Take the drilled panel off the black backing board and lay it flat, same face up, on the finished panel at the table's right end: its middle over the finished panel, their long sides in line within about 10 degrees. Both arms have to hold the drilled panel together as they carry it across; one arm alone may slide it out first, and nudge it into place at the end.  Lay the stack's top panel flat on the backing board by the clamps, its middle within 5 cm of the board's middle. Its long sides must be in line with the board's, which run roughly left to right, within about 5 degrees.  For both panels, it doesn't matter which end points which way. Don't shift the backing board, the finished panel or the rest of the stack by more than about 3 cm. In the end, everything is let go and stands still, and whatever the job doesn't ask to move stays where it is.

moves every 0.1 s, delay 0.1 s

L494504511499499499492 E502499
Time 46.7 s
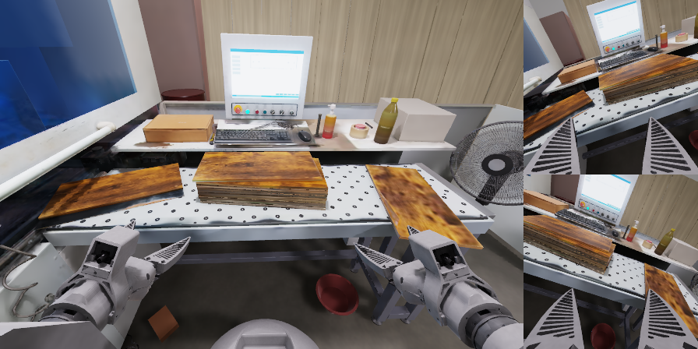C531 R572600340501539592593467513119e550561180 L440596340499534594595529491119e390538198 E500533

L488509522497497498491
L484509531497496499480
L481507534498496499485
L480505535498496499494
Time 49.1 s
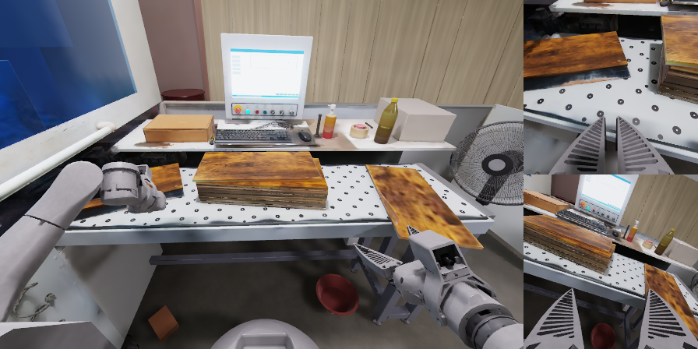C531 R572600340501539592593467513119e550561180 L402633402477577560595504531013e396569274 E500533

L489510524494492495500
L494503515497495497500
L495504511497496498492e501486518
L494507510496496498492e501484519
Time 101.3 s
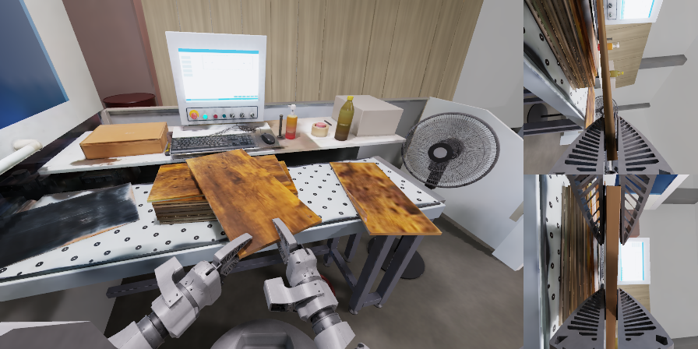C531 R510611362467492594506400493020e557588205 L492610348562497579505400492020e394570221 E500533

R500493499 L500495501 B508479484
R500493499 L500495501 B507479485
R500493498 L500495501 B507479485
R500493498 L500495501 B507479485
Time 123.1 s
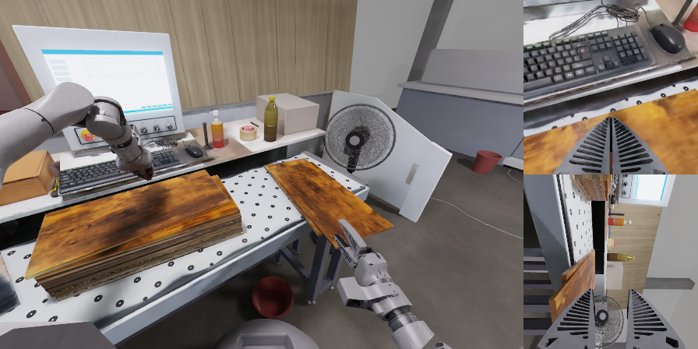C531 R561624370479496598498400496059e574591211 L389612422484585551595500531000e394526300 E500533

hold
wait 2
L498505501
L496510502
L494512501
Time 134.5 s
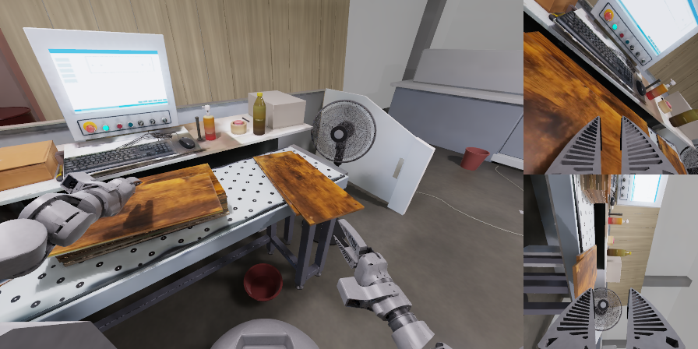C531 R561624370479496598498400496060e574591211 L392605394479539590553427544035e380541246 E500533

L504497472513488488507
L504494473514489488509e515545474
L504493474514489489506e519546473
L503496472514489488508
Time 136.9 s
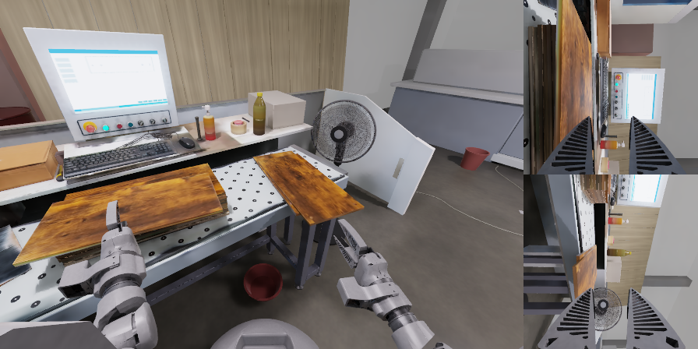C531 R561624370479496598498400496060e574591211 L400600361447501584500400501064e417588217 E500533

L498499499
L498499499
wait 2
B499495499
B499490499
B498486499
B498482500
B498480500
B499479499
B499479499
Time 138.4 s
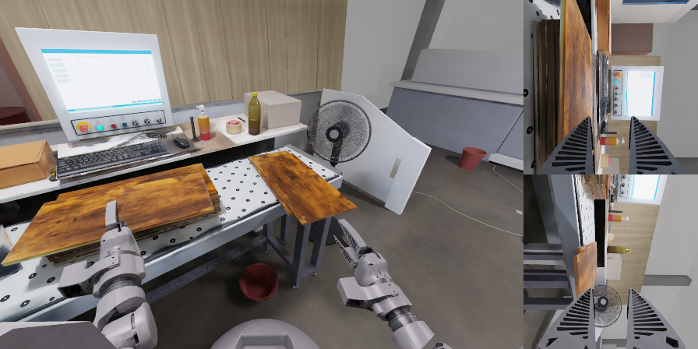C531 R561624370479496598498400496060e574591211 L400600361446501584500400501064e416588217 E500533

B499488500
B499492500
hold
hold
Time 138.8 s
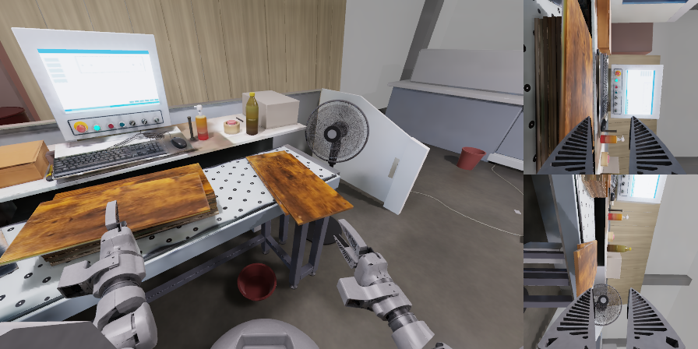C531 R561624370479496598498400496060e574591211 L400600361446501584500400501064e416588217 E500533

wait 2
L501509500
L502517500
L504528501500499500500
L506533501e520511502
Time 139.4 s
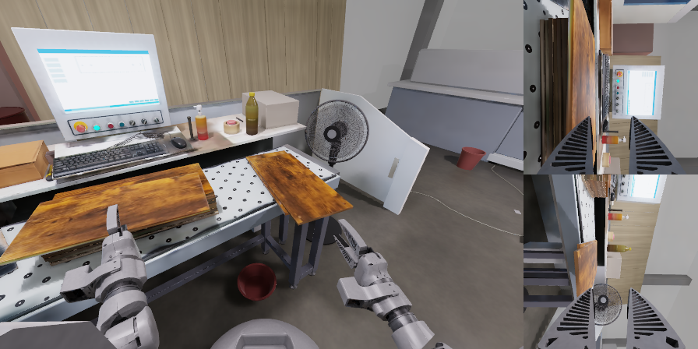C531 R561624370479496598498400496060e574591211 L399606361445501584500400501064e419589217 E500533

L508536502
L507536502501499500500
L502531507
L499528513
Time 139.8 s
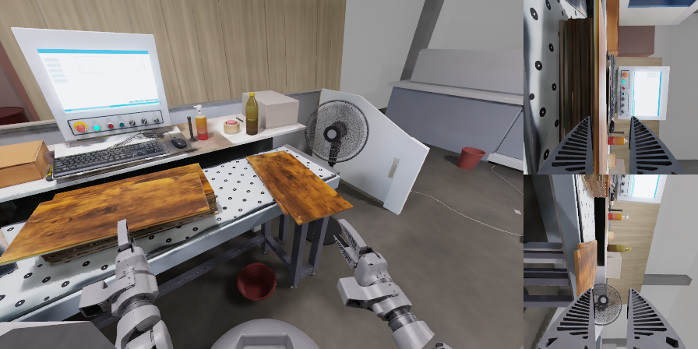C531 R561624370479496598498400496060e574591211 L401620361444501583500400501064e424592219 E500533

L493514520
L490503523
L491498522
L495501514
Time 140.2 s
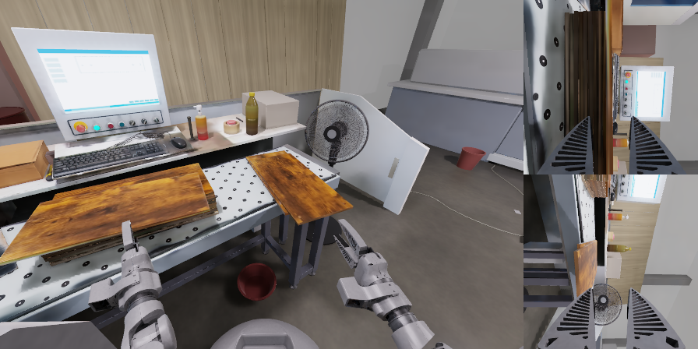C531 R561624370479496598498400496060e574591211 L397623368444500583500400500064e425594225 E500533

L496502511
L496502511
L496502511
L496502510
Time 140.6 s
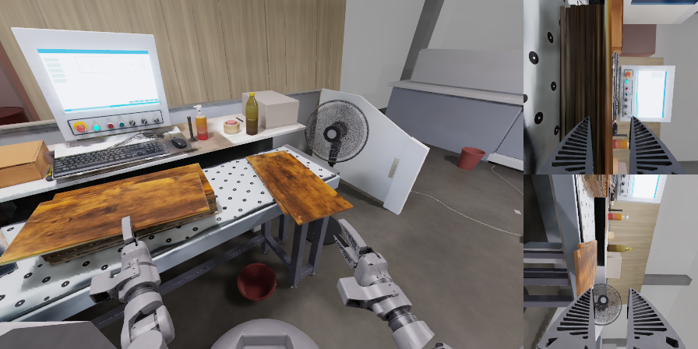C531 R561624370479496598498400496060e574591211 L395623372444500583500400500064e424595228 E500533

L497502509
L498502507
L498502507
L498502506
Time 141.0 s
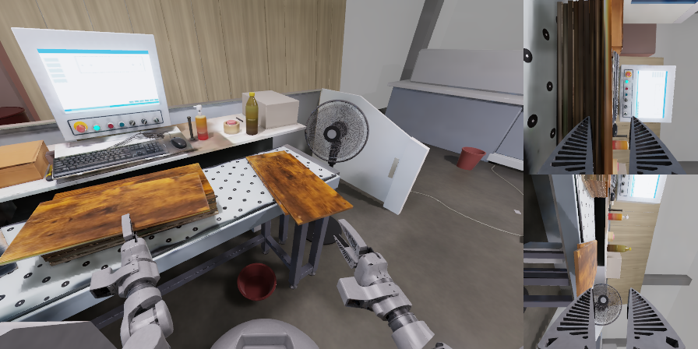C531 R561624370479496598498400496060e574591211 L393623374444500583500400500064e424595229 E500533

L498502506e503502503
L499503505e504502502
L502503504499500500460
L502502503499500500460
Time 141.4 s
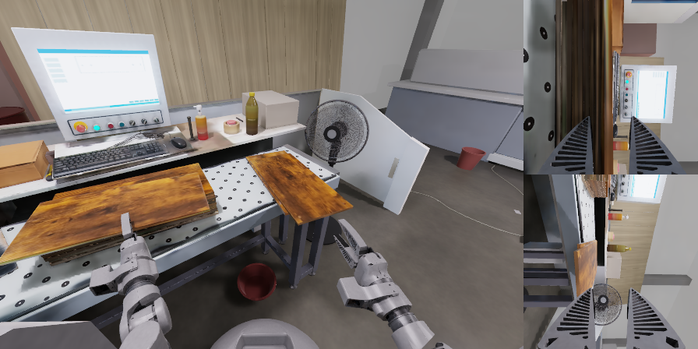C531 R561624370479496598498400496060e574591211 L392623375444500583500400500046e424595230 E500533

L501501502500500500460
L502501501500500500479
L502499502500501500485
L502499501500501500485
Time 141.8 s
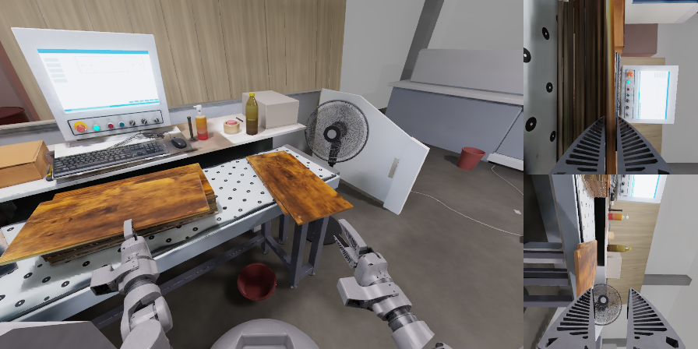C531 R561624370479496598498400496060e574591211 L392624376444501583500400501016e424595231 E500533

L502499501500500500485
L502499501
hold
hold
hold
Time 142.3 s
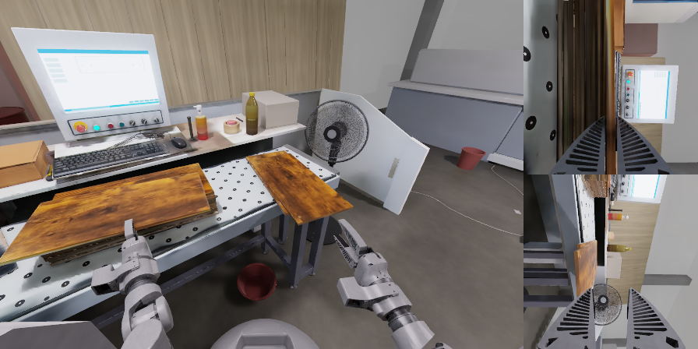C531 R561624370479496598498400496060e574591211 L393624376444501583500400501016e424595230 E500533

L500486498503500502490
L500472495507500504490
L487473488507500504490
L473482481504499503490
L467484478503498503490
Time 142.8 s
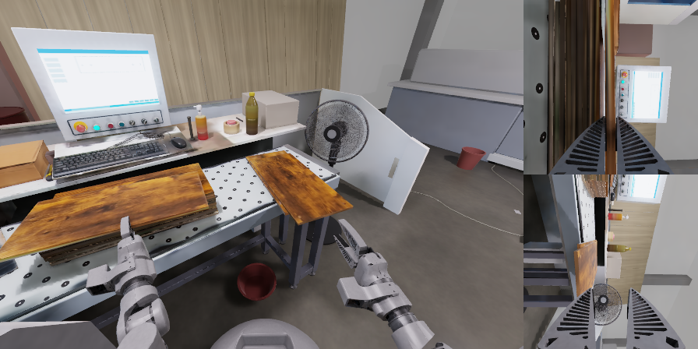C531 R561624370479497598498400496060e574591211 L388620372444496582502400497016e423594227 E500533

L470486480503499503490
L470488481503500502490
L468489479502499502490
L481489487502500503490e497494486
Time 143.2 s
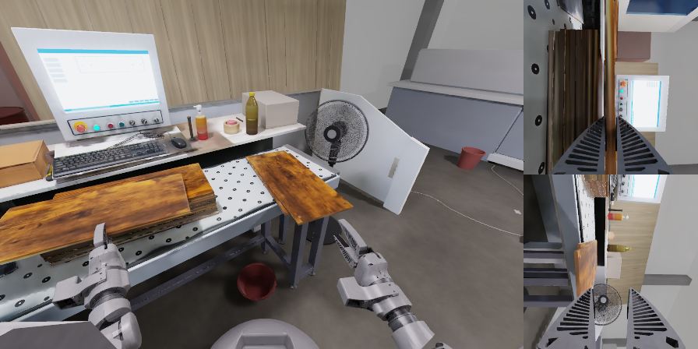C531 R561624370479497598498400496060e574591211 L376619363442496582502400496016e419590219 E500533

L481489487502500503490e498494486
L475490484503500502490
L465491478502498502490
L480490487502499502490
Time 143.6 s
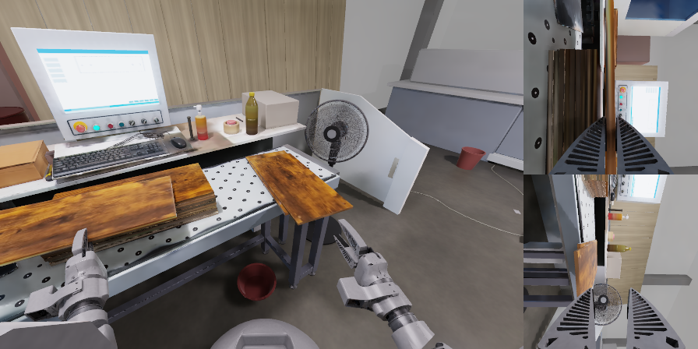C531 R561624370479497598498400496060e574591211 L366618357442495581503400496016e417586214 E500533

L481491487
L474489484502500502490
L465489479502499503490
L480492487502499502490
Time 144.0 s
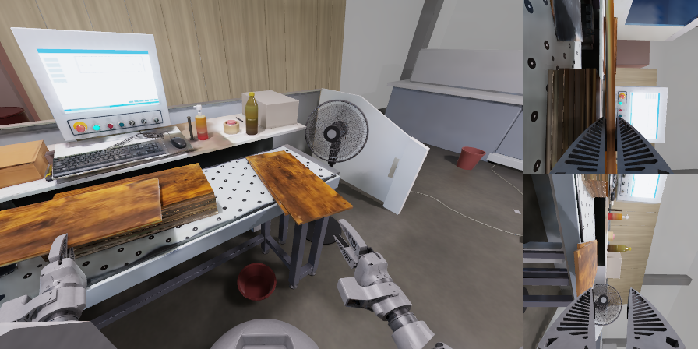C531 R561624370479497598498400496060e574591211 L357618351441495581503400496016e414583209 E500533

L481492487
L473490483502499502490
L464490478502498503490
L479492486502499502490
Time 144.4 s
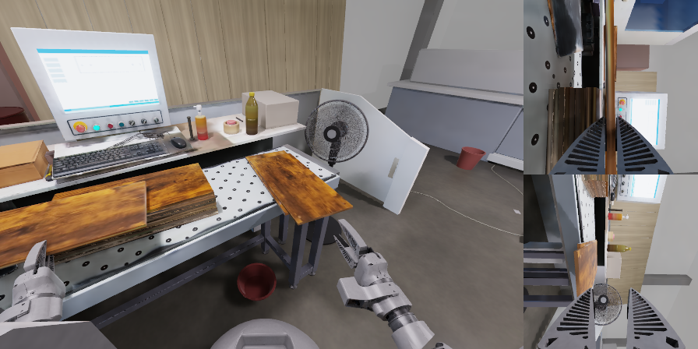C531 R561624370479497598498400496060e574591211 L347618345440495580503400496016e412579206 E500533

L480491487
L473490484
L464490478501498503490e497491491
L479492487501499503490e500496494
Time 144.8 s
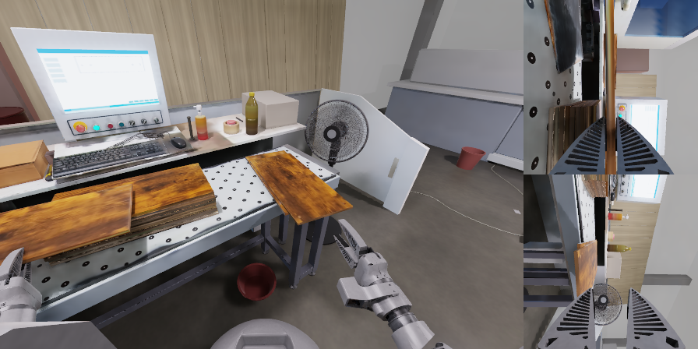C531 R561624370479497598498400496060e574591211 L338617339439495579503400496016e410576203 E500533

L480493487
L473493483502499501490
L464489478502498502490
L478490486
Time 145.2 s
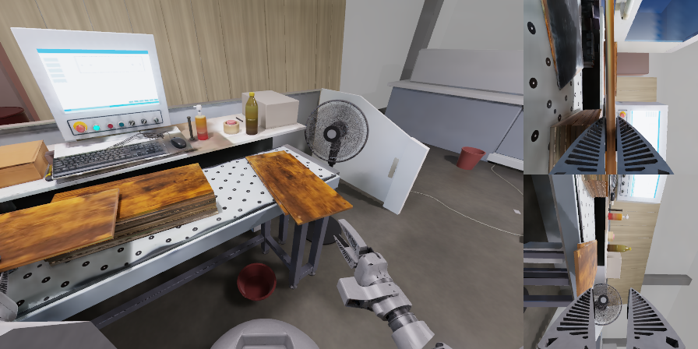C531 R561624370479497598498400496060e574591211 L329618333438495578503400496016e409573202 E500533

L479490488
L472490483502499502490
L463489478502498502490
L477490486502499502490
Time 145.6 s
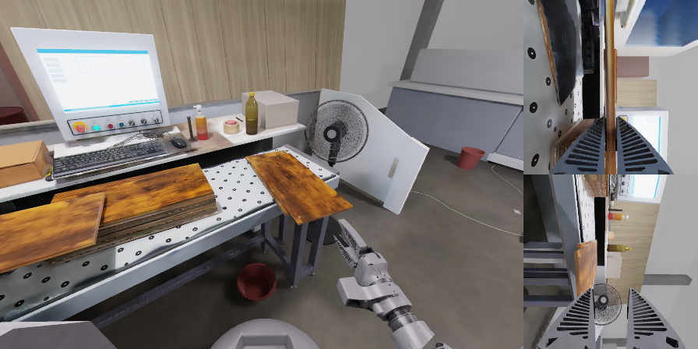C531 R561624370479497598498400496060e574591211 L319619327438495578503400497016e406570201 E500533

L479489487502499502490
L472488484503499502490
L465488479503498502490
L476490486502499502490
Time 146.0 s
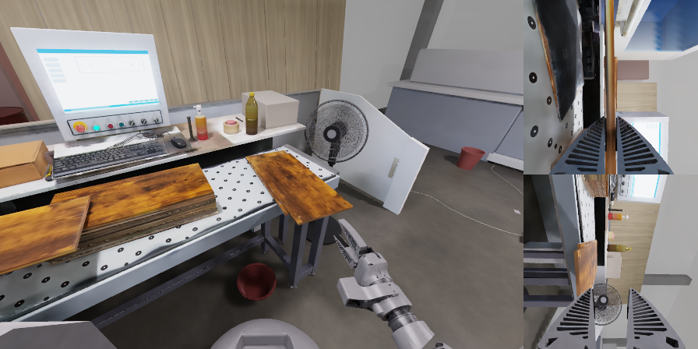C531 R561624370479497598498400496060e574591211 L310619320437495577503400497016e404568201 E500533

L482488490502499502490e498499501
L481487490503499502490e499500501
L480489489503498501490
L485491491
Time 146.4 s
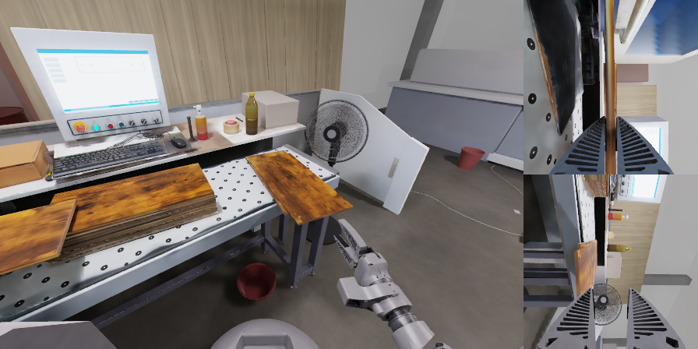C531 R561624370479497598498400496060e574591211 L305619317436496577503400497016e403568202 E500533

L486487493503499502490
L487486494503499502490
L489485495503499502490
L490486496503499502490
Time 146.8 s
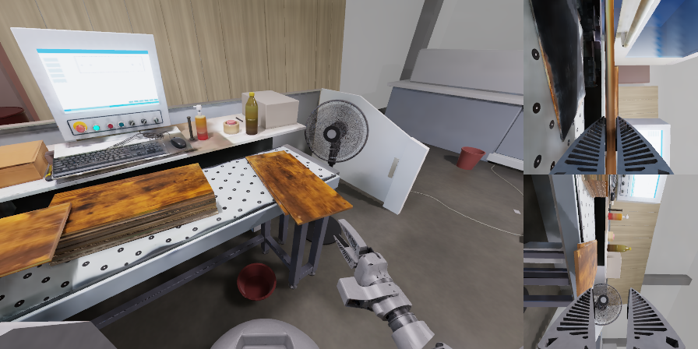C531 R561624370479497598498400496060e574591211 L302619315436496577503400497016e402567203 E500533

L490487495503499502490
L490486495503499502490
L490485496503499502490
L491485496503499501490
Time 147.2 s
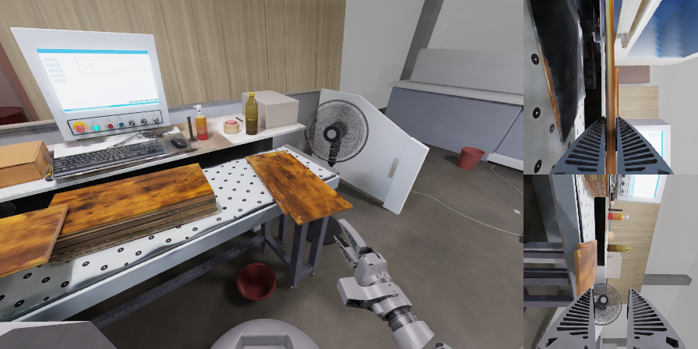C531 R561624370479497598498400496060e574591211 L300620314436496577504400498016e401567203 E500533

L493486497503499501490
L495487497503499502490
L496489498503499502490
L496489498503499502490
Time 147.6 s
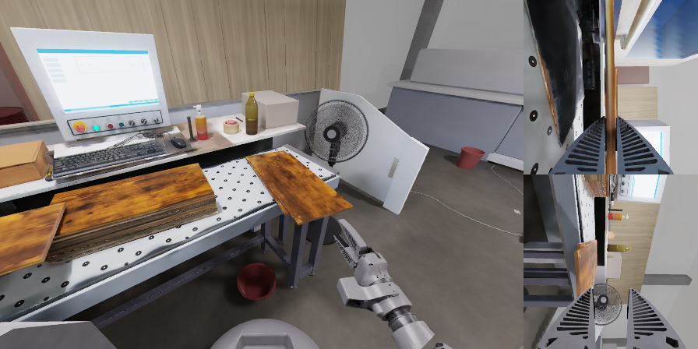C531 R561624370479497598498400496060e574591211 L299619313436495577504400497016e400566203 E500533

L497489499503500501490
L497492499
L497494498
L498496498
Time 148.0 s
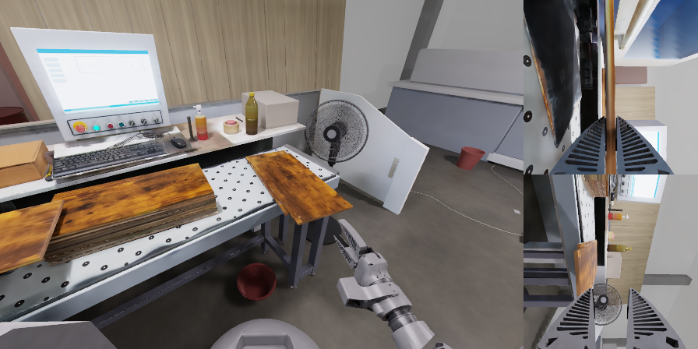C531 R561624370479497598498400496060e574591211 L298616313436493577504400495016e400566204 E500533

L499498499
L499499499
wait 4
L490499499499495500490
L481499498499491500490
L470501498499487499490
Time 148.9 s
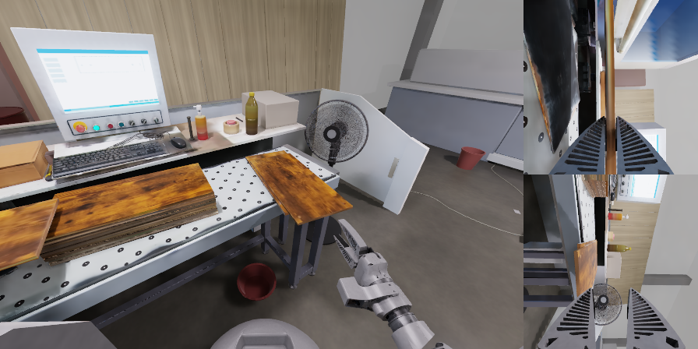C531 R561624370479497598498400496060e574591211 L294615312431493572506400495016e401567205 E500533

L466502499499485498490
L478500501500490499490
L478499502500490499490
L471501502499487498490
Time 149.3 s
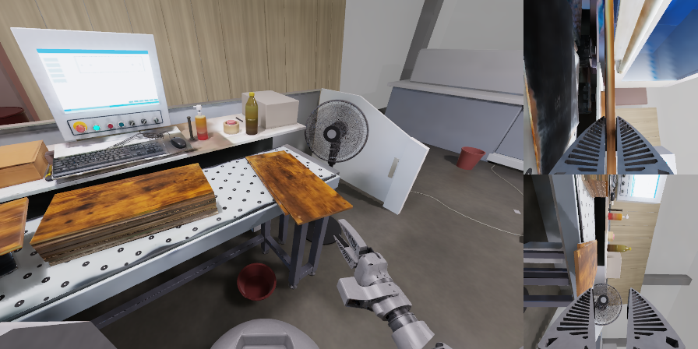C531 R561624370479497598498400496060e574591211 L283614310420493560506400496016e401571209 E500533

L478503501498490498490
L481509503498493498490
L476518502497492497490
L477517500497492497490
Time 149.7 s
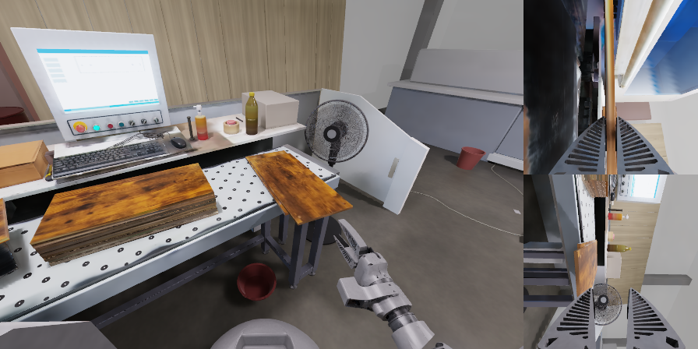C531 R561624370479497598498400496060e574591211 L272618308412497547503400499016e399574217 E500533

L482520502496497496490
L485529504495501494490
L486533502495501494490e494500518
L479525506493501492490e490494518
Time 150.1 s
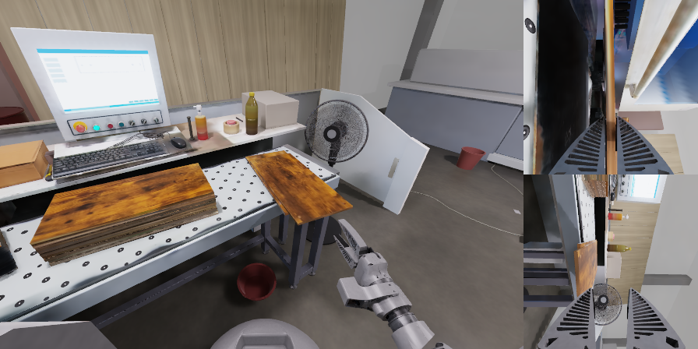C531 R561624370479497598498400496060e574591211 L264627306410505544497400504016e396573224 E500533

L472518510491501489490
L477507509493501492490
L490503507497500497490
L499509505
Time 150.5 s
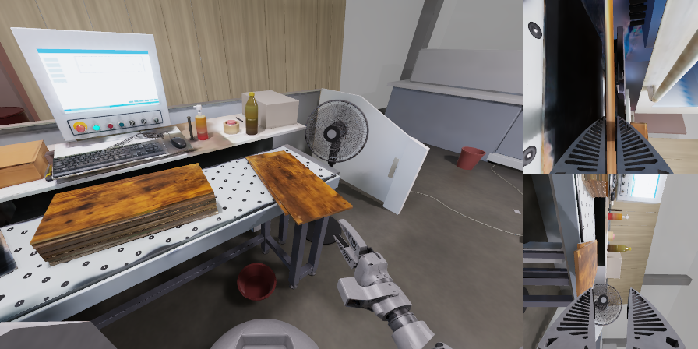C531 R561624370479497598498400496060e574591211 L256631308412517543487402512016e392571230 E500533

L502515504
L502511504
L502504506500501500514
L502502505
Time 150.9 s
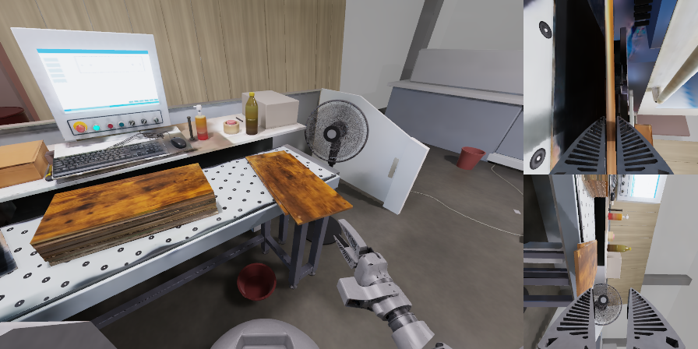C531 R561624370479497598498400496060e574591211 L256636307411518543485402512016e391571233 E500533

L502502505499501498525
L502505503499501496515
L503507502498500495533
L503508500498500495527
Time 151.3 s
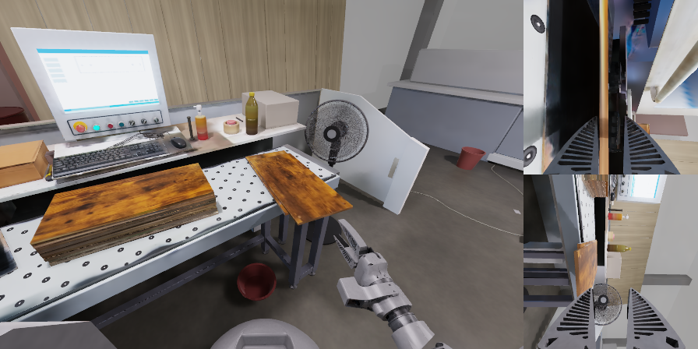C531 R561624370479497598498400496060e574591211 L256634309412519543484402511054e391570232 E500533

L503509500498500495540
L504510500498500495528
L503509500498500495540
L503509500498500495527
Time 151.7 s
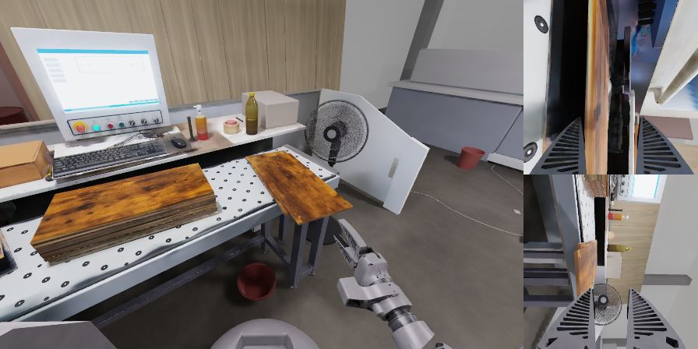C531 R561624370479497598498400496060e574591211 L256634309412523542480403511106e391570231 E500533

L504509500498500497514
L503507501
L506509499
L508509497
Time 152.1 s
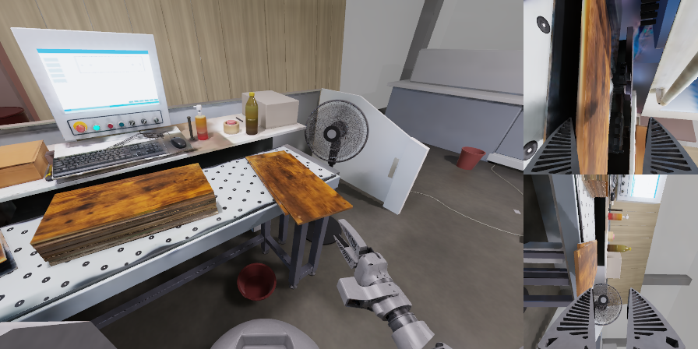C531 R561624370479497598498400496060e574591211 L256634309413524542478403511120e391570229 E500533

L510508495
L511506493
L512507492
L512507492
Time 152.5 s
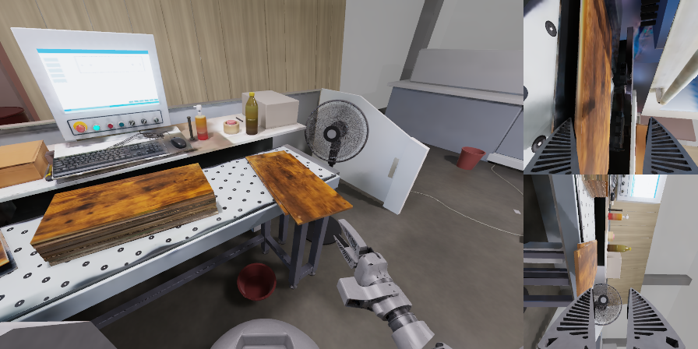C531 R561624370479497598498400496060e574591211 L259634307413525542478403511121e393570225 E500533

L511507492
L511507492
L511507492
L510508493
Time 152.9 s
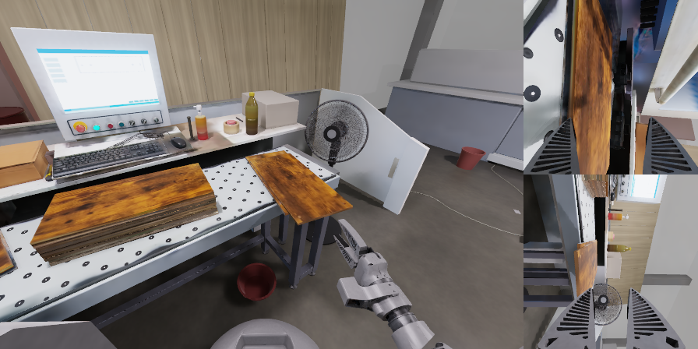C531 R561624370479497598498400496060e574591211 L262634305413524542478403511120e395571221 E500533

L509510493
L506509495
L506509495
L507508495
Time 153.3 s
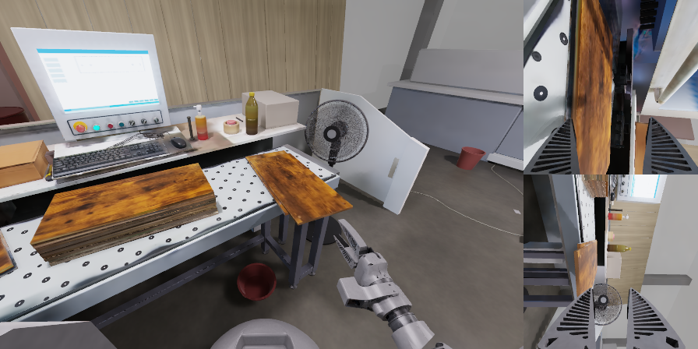C531 R561624370479497598498400496060e574591211 L264634303413524542479403511120e396571218 E500533

L507509495
L507509494
L506509495
L505510496
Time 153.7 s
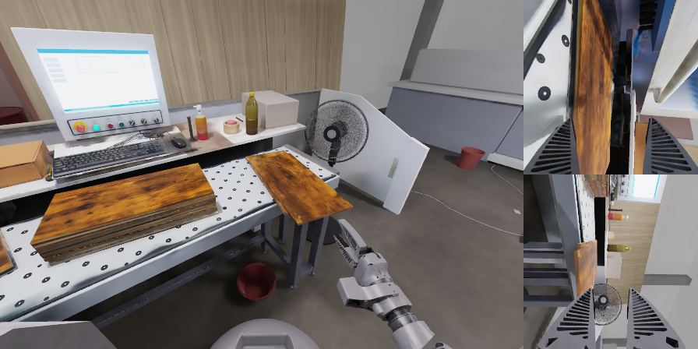C531 R561624370479497598498400496060e574591211 L266634302413524542479403511120e397572217 E500533

L504510498
L503509498
L503509498
L503507499
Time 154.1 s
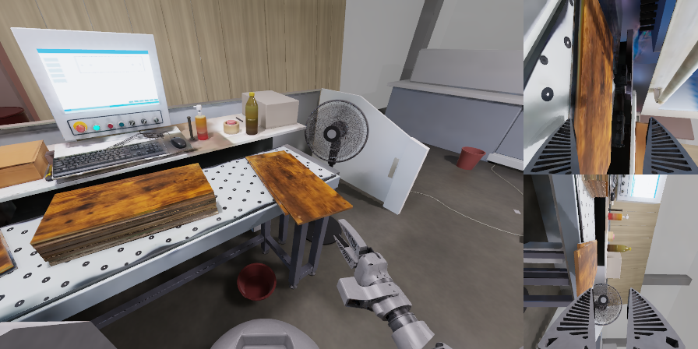C531 R561624370479497598498400496060e574591211 L266635302413525542478403511120e397572216 E500533

L502505500
L502503500
L501502500
hold
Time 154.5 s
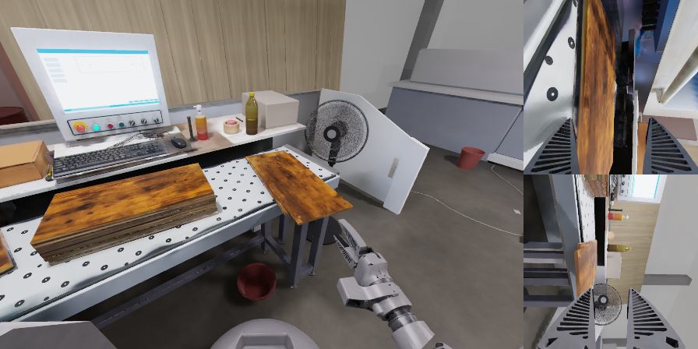C531 R561624370479497598498400496060e574591211 L266636302413526542477403512120e398572216 E500533

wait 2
L511497500
L522493500
L531491498
L531491497
